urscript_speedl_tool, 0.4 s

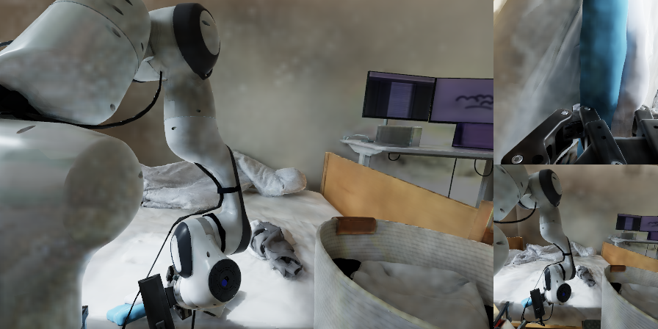R -189 493 608, -49 60 63, -40 -80 46, 30. Camera 562, 1 18 98, 100 -6 0

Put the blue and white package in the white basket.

speedl(in_tool([-0.032, 0.089, -0.153, 0.03, -0.10, 0.07]), a=5)
rq_move(255)
